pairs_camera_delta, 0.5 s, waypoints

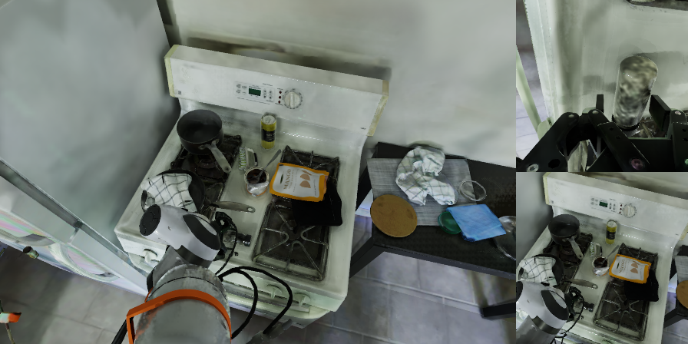R -84 210 887, 43 32 84, 17 -95 27, 52. Camera 891, 0 -54 -84

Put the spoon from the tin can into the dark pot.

position x=-4 y=-58 z=-110 rotation rx=-1.1 ry=-1.3 rz=-2.2 grip=+1
